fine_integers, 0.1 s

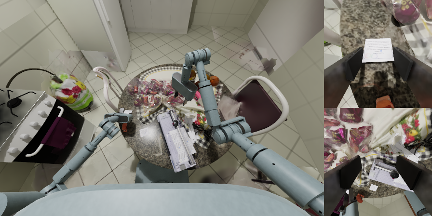R 579 -123 192, 2 -3 -100, -77 -64 0, 73. L 558 275 18, 57 -6 -82, -10 -99 0, 60. Base. Head 0 60. Camera 173 -1 792, 50 0 -87, 0 -100 0
57885,-12347,19194,28245,-13318,566,7276,55789,27507,1805,29647,-1496,9283,6014,0,0,0,-4,10477

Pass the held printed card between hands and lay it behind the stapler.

57880,-12374,19201,28241,-13335,587,7166,55945,27532,1757,29665,-1497,9324,5712,0,0,-3,-1,10454
